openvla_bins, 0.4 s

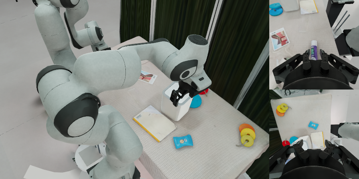R 218 48 1008, 1 66 75, -84 41 -35, 85. L -174 -111 1476, 30 91 30, -85 40 -36, 40. Camera 1092, 1 -67 -74

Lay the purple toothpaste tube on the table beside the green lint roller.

128 128 128 128 128 128 255 132 140 141 128 130 130 186
